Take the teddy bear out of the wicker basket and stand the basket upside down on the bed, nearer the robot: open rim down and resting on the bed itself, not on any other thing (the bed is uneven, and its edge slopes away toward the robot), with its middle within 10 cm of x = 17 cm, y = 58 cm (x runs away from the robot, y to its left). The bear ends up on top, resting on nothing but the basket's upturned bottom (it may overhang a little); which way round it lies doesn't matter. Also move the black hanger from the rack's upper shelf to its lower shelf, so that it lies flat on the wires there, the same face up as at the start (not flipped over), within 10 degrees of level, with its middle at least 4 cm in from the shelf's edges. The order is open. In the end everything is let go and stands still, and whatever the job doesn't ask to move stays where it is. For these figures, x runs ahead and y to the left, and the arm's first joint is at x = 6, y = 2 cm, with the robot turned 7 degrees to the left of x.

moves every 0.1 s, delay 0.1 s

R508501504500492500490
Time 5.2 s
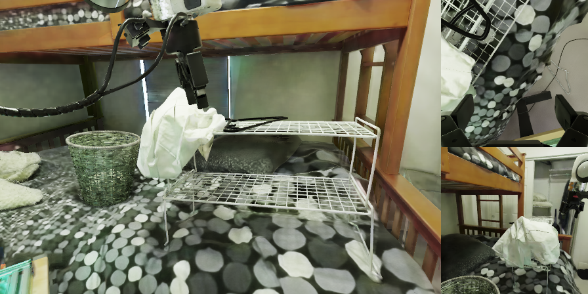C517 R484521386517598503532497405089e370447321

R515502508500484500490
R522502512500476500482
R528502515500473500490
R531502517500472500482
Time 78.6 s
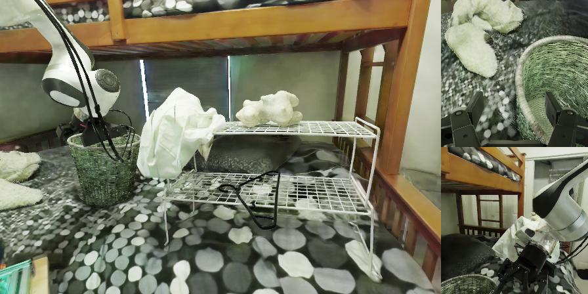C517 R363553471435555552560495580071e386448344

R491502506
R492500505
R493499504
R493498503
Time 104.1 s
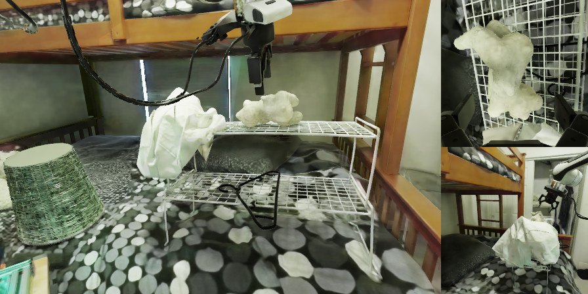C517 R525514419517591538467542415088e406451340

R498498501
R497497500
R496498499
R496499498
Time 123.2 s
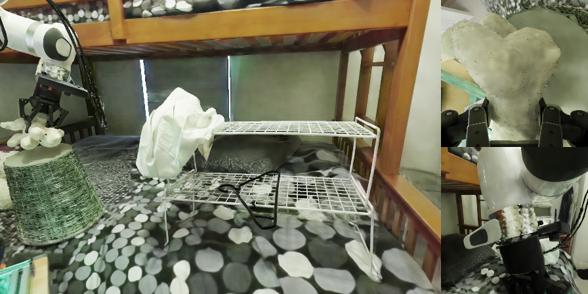C517 R346545448471591470561542568047e383451354

R500516504503499500490
R499513503503499501540
R499511503503499501540
R499509504503499501540
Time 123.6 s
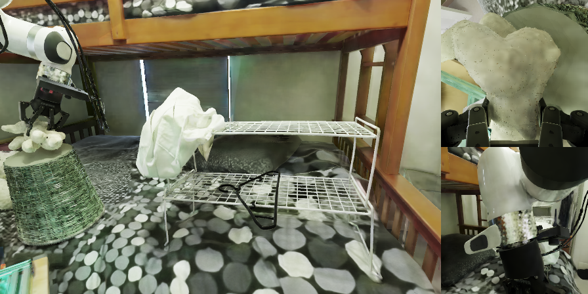C517 R347548448472591470561541568051e383451355

R499509504503499501534
R499509503503499501526
R499508502502498501517
R499506500501499501509
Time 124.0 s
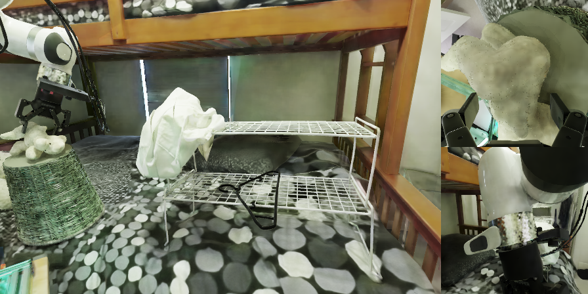C517 R347549449471592472561540568085e383451355

R499503500
hold
hold
hold
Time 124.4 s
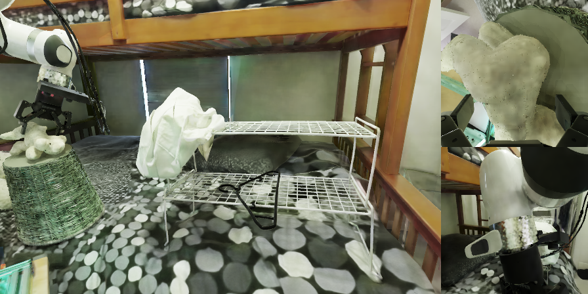C517 R347550449472592472560540569089e383451355

hold
hold
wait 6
R506482506
R512465511
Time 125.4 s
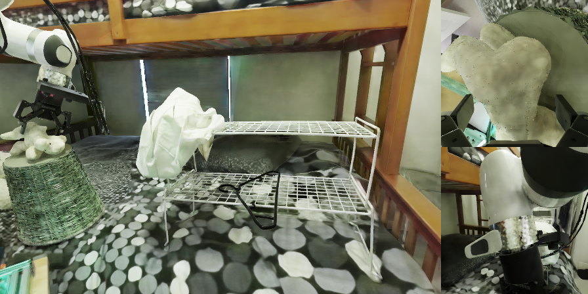C517 R346550449471592472560540569089e383451355

R520446515
R526435515
R534429512
R540428510
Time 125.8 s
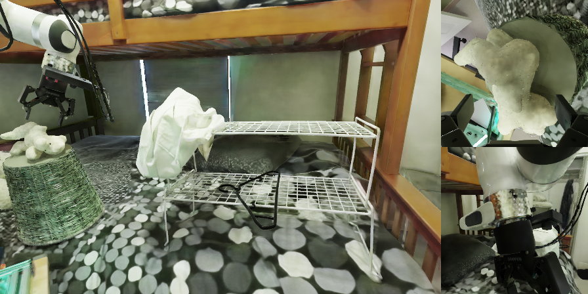C517 R351537454469591474560540569089e384451355

R532449505499499498500
R522470502499498497500
R512488498498498497500
R507497496497498497500
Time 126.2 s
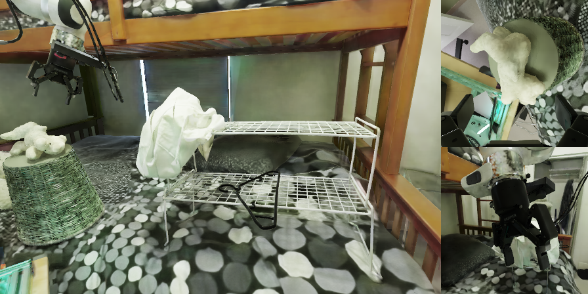C517 R358522457468592475560540569089e386451355

R506500496497498497500
R506500496497498497500
R504499498498498498500
R502499500
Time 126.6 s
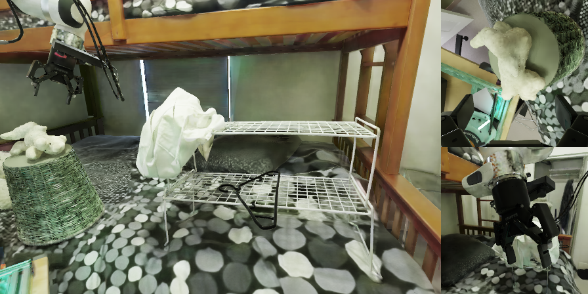C517 R359522456470592473560540569089e386451355

hold
hold
hold
hold
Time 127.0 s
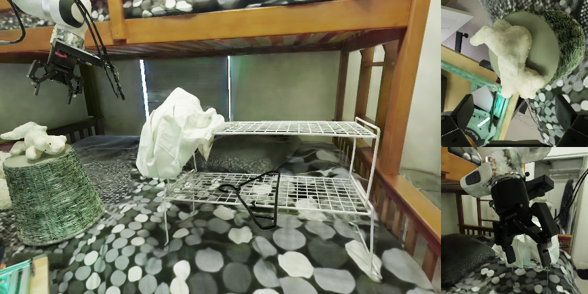C517 R359521456471592472559540570089e386452356

hold
hold
hold
hold
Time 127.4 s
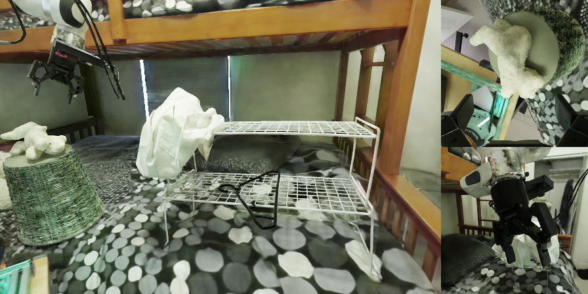C517 R360521456471592472559540570089e386452356

hold
hold
hold
hold
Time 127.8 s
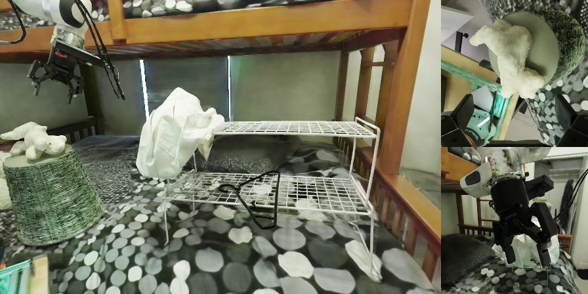C517 R360521456471592472559540570089e386452356

hold
hold
hold
hold
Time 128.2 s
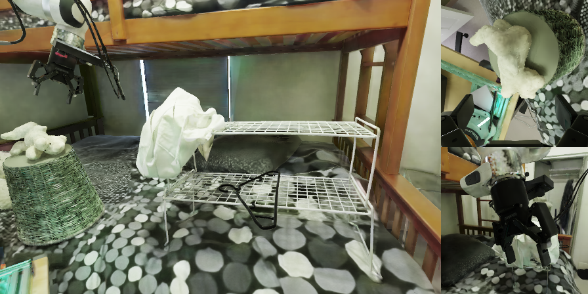C517 R360521456471592472559540570089e386452356

done
